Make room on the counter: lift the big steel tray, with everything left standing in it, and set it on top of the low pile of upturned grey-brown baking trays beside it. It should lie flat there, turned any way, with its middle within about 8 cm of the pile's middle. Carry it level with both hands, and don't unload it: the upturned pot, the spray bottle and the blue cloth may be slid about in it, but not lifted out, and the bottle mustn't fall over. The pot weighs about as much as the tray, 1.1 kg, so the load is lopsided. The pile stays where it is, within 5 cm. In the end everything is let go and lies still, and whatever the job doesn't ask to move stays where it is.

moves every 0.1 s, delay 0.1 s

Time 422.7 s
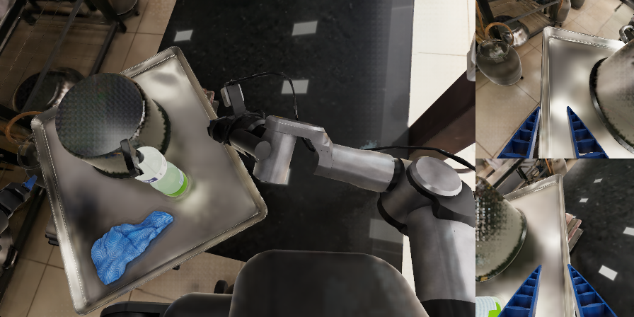C570 R464672339445561557583535543035e563632276 L327673300482565574587475542036e383630202

R506508501 L497508492
R506508501 L497508493
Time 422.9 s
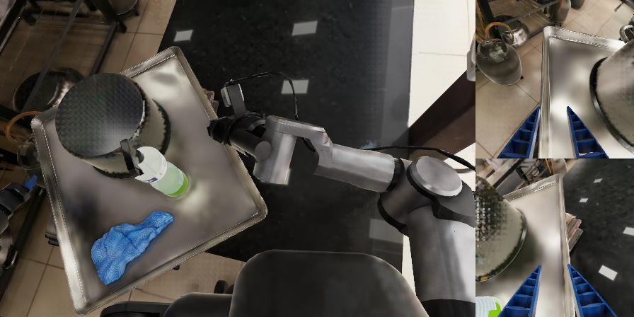C570 R464672339445561557583535543035e563632276 L327673300482565574587475543036e383630202

R506508501 L498506495
R505506500 L499504497
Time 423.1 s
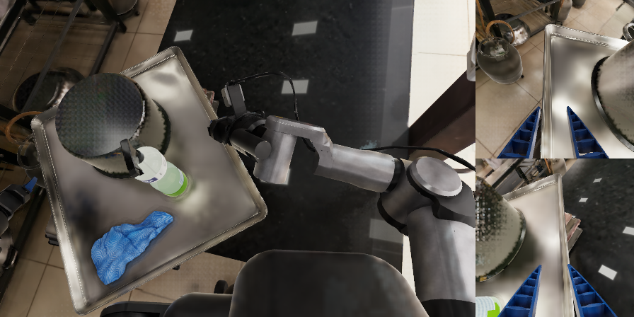C570 R464673339446561557584535542035e563632276 L327674299482566573587475543036e383630202

R503504500 L500503498
R501502500 L500502498
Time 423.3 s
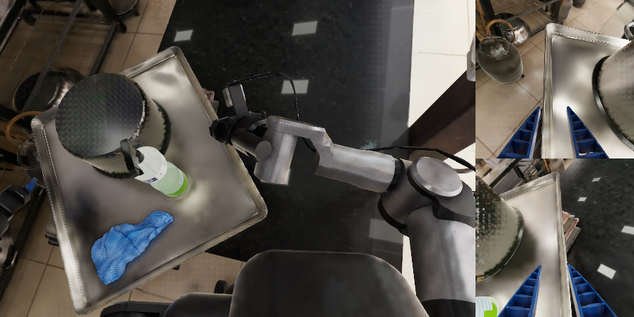C570 R465673339446562557584534542035e563632276 L327675299482566573587475544036e383630202

hold
hold
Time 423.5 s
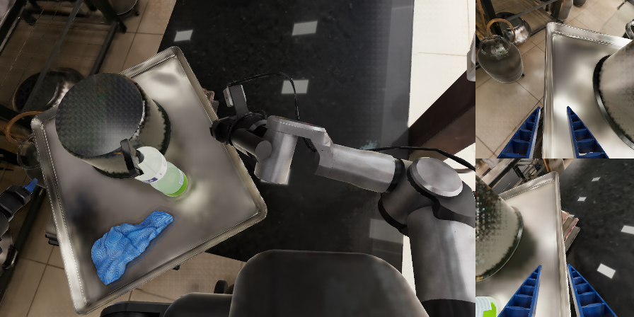C570 R465674339446562557584534542035e563632276 L327675299482566573587475544036e383630201

hold
hold
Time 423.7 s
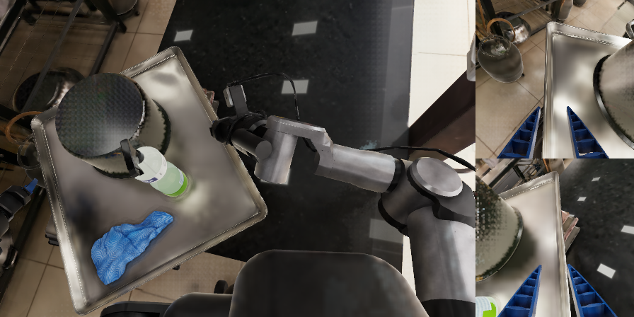C570 R465674339446562557584534542035e563632276 L327675298482566573586475544036e383630201

hold
hold
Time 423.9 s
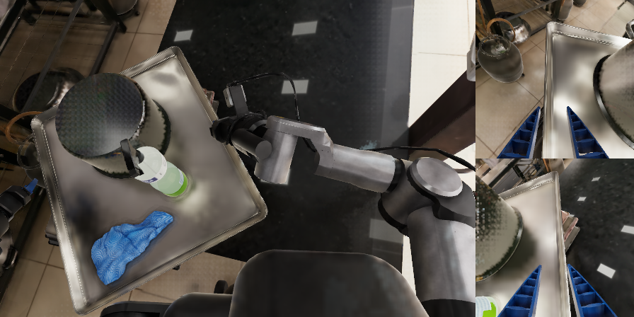C570 R465674339447562557584534542035e563632276 L327675298482566573586475544036e383630201

hold
hold
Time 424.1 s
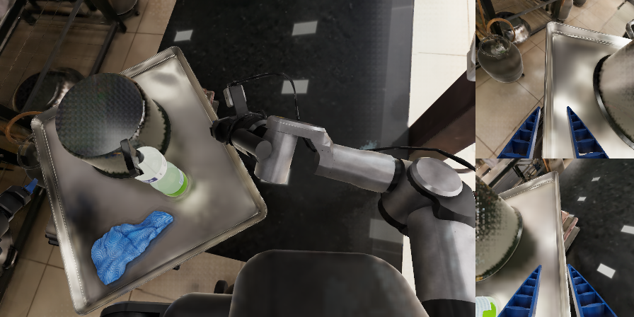C570 R465674339447562557584534542035e563632276 L327675298482566573586475544036e383630201

hold
hold
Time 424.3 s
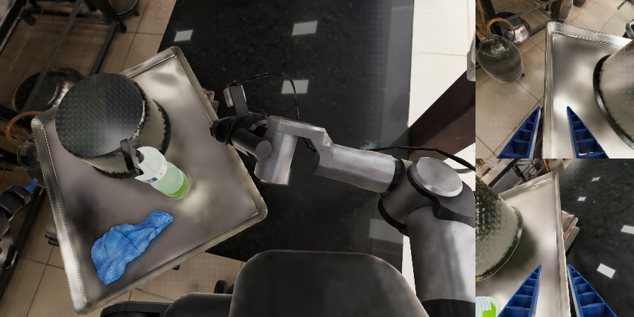C570 R465674339447562557584534542035e563632276 L327675298482566573586475544036e383630201

hold
hold
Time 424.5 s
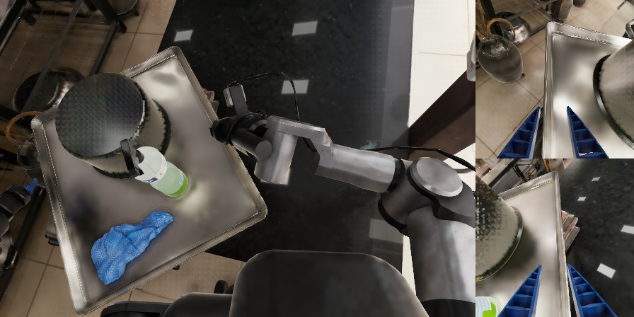C570 R465674339447562557584534542035e563632276 L327675298482566573586475544036e383630201

hold
hold
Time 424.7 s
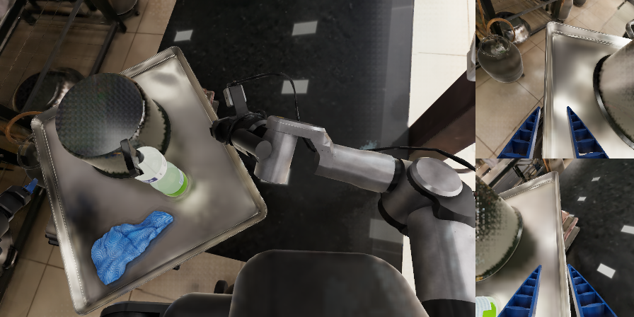C570 R465674339447562557584534542035e563632276 L327675298482566573586475544036e383630201

done
